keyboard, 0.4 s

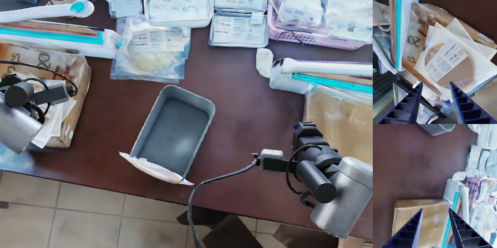R 247 897 194, -11 86 51, -4 -51 86, 48. L -385 895 286, -20 89 41, 22 45 -86, 50. Camera 1095, 0 97 25, 100 0 0

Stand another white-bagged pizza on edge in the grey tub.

R> d36 r5 w11 i1 q2 l4 L> x1
